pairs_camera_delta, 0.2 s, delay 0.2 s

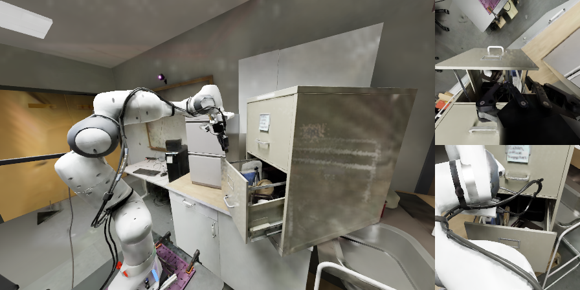R 44 28 745, 25 92 29, -27 -22 94, 37. Camera 686, -4 -97 -23

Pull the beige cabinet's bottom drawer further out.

position x=+37 y=+38 z=+2 rotation rx=-0.7 ry=-0.4 rz=-0.7 grip=+1
